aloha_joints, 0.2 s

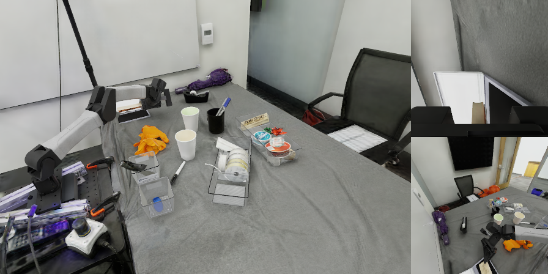R joints 35 169 152 -32 -47 55, 420 477 69, -6 85 -52, -7 -52 -85, 20. Camera 260 -734 623, 34 75 -56, 90 -44 -6
[0.611, 2.952, 2.646, -0.558, -0.825, 0.967, 0.27]

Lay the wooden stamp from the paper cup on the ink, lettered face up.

[0.615, 3.006, 2.665, -0.526, -0.834, 0.983, 0.07]
